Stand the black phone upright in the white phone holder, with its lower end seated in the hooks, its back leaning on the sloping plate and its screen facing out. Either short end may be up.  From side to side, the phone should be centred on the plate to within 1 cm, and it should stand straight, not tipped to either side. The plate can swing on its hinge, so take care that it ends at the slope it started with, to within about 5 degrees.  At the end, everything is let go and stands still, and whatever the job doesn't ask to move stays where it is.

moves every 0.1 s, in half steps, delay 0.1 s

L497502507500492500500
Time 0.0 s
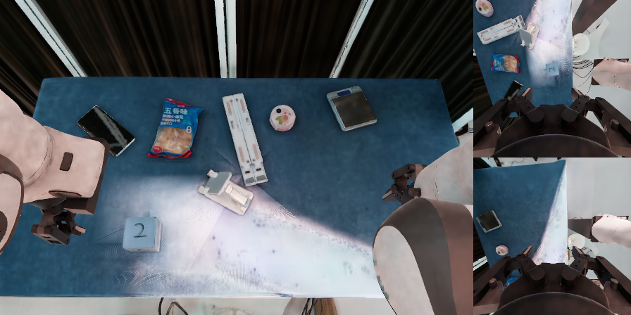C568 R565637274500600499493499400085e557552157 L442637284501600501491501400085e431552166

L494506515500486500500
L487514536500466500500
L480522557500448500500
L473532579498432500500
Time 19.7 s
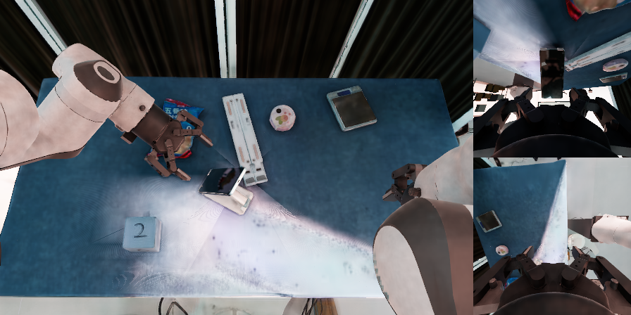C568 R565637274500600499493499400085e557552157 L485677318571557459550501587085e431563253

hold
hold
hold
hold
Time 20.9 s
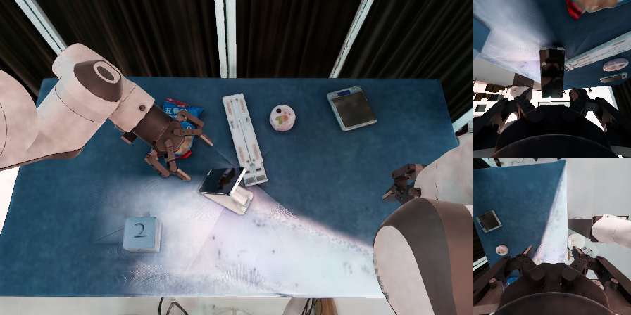C568 R565637274500600499493499400085e557552157 L485677317571557459550501587085e431562253

done
